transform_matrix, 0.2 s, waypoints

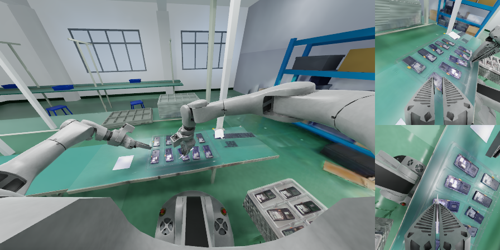R 273 57 70, 19 13 -97, 79 58 23, 7. L 321 304 88, 40 -59 -70, -68 -70 20, 26. Base. Camera -237 22 586, 86 2 -50, 1 -100 -2
right matrix: -0.589 0.785 0.190 0.273 0.808 0.575 0.128 0.057 -0.008 0.229 -0.973 0.070; gripper: 0.007
left matrix: 0.606 -0.685 0.405 0.321 -0.395 -0.701 -0.594 0.304 0.690 0.200 -0.695 0.088; gripper: 0.026
base: 0.000 0.000 0.000

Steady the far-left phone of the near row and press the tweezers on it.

right matrix: -0.532 0.835 0.140 0.275 0.845 0.514 0.144 0.006 0.049 0.195 -0.980 0.070; gripper: 0.000
left matrix: 0.605 -0.683 0.410 0.321 -0.394 -0.704 -0.591 0.306 0.692 0.197 -0.695 0.089; gripper: 0.040
